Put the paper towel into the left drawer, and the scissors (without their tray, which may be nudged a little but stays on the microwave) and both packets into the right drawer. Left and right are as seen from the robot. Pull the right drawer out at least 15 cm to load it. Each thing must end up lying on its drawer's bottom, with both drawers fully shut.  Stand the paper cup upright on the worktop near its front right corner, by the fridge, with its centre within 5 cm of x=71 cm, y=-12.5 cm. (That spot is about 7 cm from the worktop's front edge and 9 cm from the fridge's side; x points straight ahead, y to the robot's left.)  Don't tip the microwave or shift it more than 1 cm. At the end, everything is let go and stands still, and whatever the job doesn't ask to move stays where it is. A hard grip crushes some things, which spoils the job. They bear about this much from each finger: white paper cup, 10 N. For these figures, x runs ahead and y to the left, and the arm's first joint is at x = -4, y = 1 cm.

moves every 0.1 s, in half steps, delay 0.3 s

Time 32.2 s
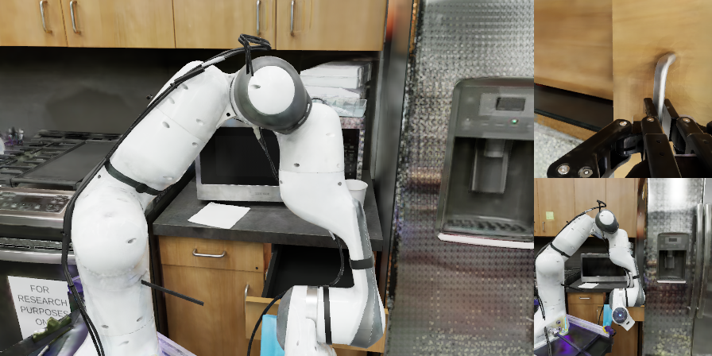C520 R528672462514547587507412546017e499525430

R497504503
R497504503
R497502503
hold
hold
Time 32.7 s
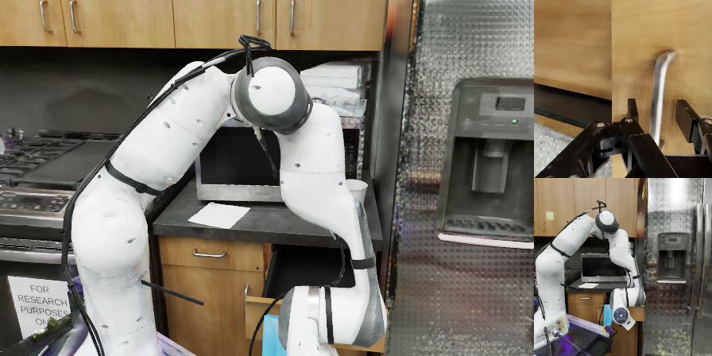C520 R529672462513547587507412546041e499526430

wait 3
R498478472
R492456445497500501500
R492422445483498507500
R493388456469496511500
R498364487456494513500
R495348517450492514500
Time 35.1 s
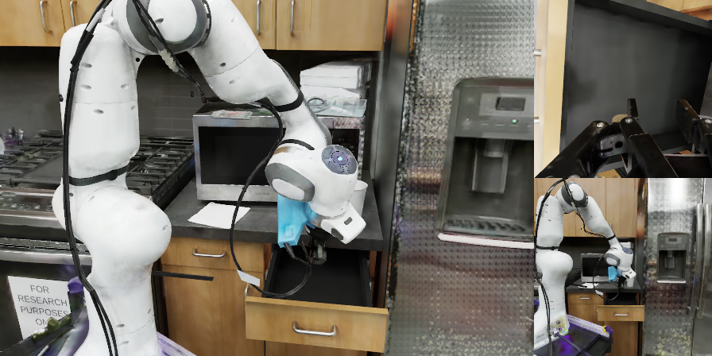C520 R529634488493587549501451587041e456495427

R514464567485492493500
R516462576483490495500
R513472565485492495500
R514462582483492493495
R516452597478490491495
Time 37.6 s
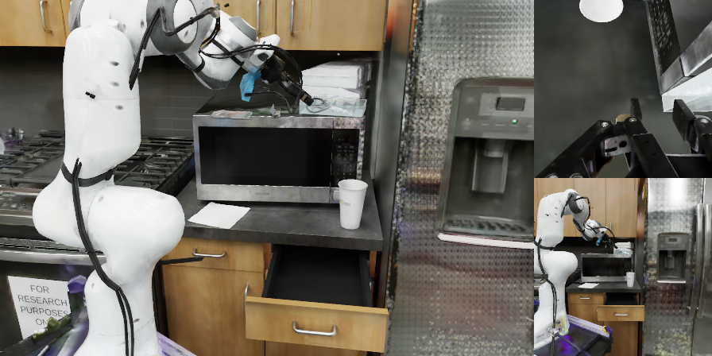C520 R532552564578561512492491599036e446498442

R529476593490506486500
R524482583489504488500
R524488577487502489500
R523490566486502491500
R521490559487502494500
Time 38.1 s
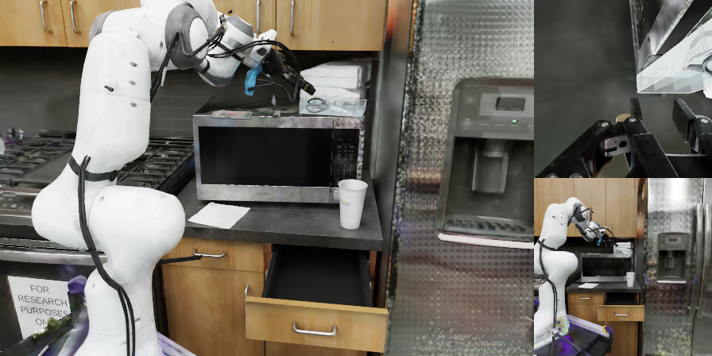C520 R536548578583555508496492600036e448506457

R519492552489502495500
R515496545489502496500
R512498535490500499500
R509500530490500499500
R507502525489500501500
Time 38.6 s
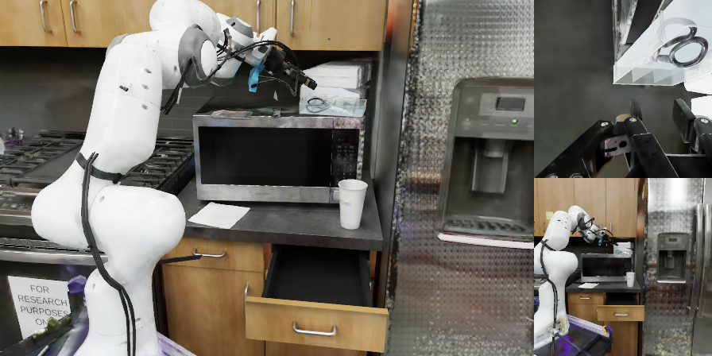C520 R538546589586551506497495600036e450516469

R505502523489500501500
R505504523491500501500
R505504518491500503500
R503506511491500503500
R503506505491500503500
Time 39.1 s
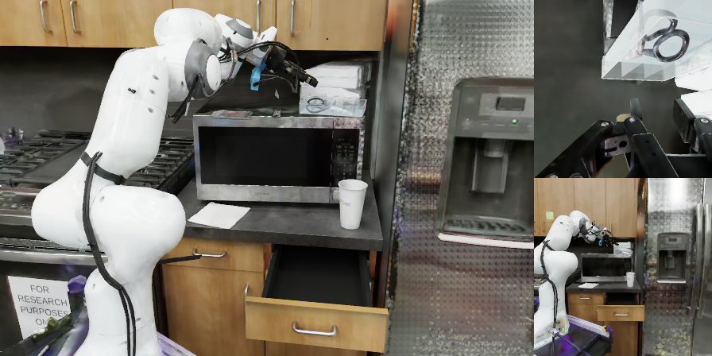C520 R539545593587549505497496600036e451523474

R501506503491500503500
R503508499492500504500
R501508498492500504500
R501506498493498502500
R500504500
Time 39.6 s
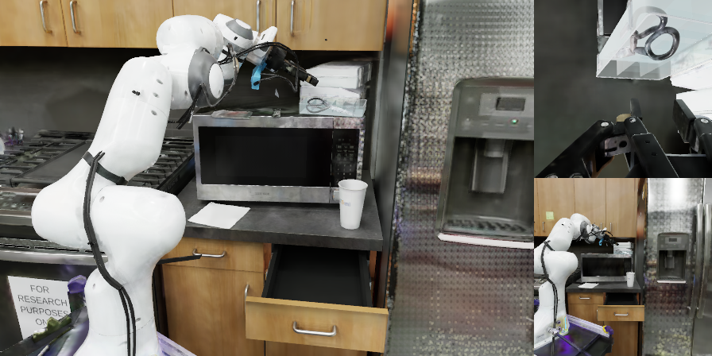C520 R540544596587549504498497600036e452527478

R502504501
R501502498
hold
hold
hold
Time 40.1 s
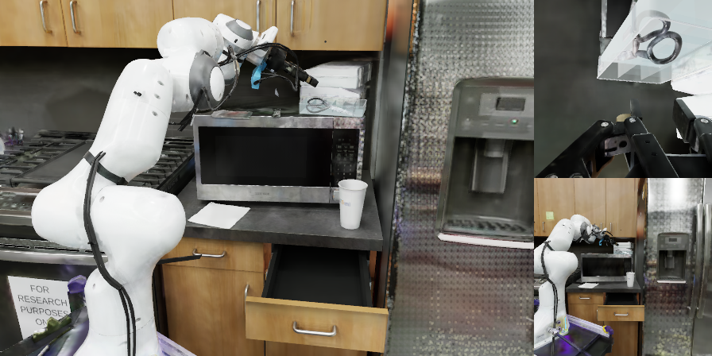C520 R540545596587550503497500600036e452529479

R506518506
R512536516
R512536516
R513542519
R511538518
R509528518504498499500
R505524516506496500500
R506522514506496500500
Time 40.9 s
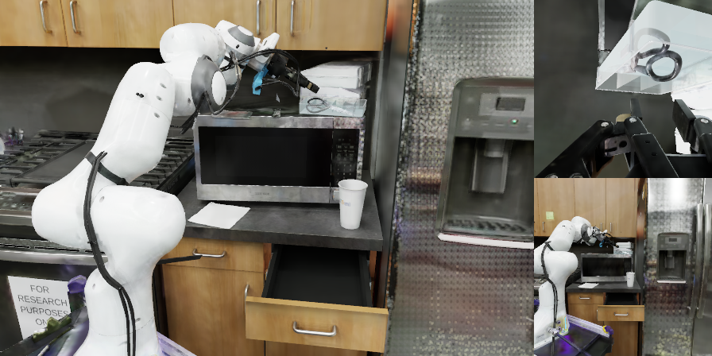C520 R541551597586550501497503600036e453531480

R505522512507498498500
R503518509506498500500
R501520509507498498500
R502520507507498498500
R502522507507498498500
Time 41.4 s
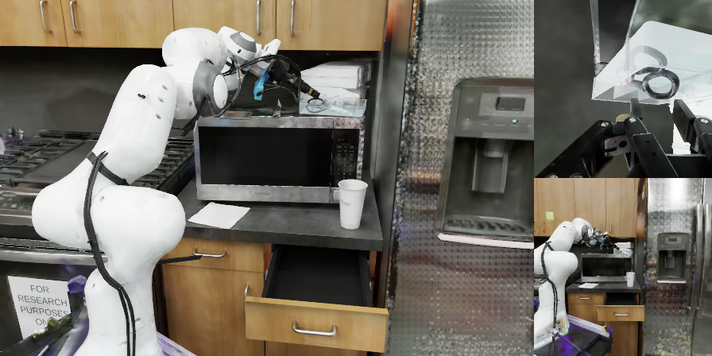C520 R541555598586551501497503600036e453533481

R503520505507498498500
R503514503507500498500
R503508503507500498500
R503502503507498498500
R503502503507498498500
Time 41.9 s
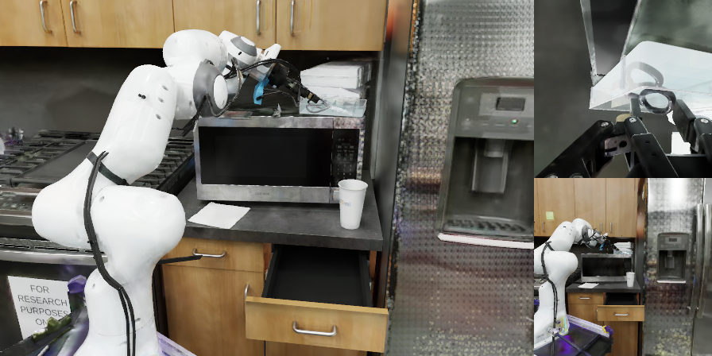C520 R541559598586551502496503600036e453533481

R503502503505498497500
R503500503505498497500
hold
R503496499
R502492494
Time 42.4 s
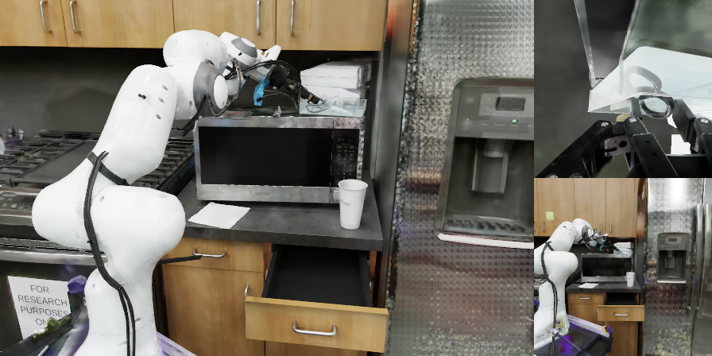C520 R541559599586551502496502600036e453533481

R502492494
R500492494
R499496497
R500498500
hold
